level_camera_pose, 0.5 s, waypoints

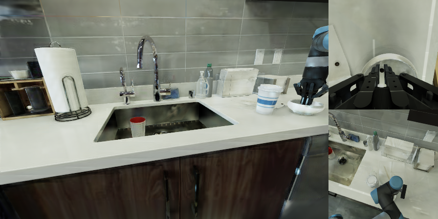R 654 192 589, 0 100 -1, 20 -1 -98, 9. Camera 239, -1 33 94, 100 4 0
R664548397500600499520499402009

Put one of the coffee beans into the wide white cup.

R664548397501600500520500402000
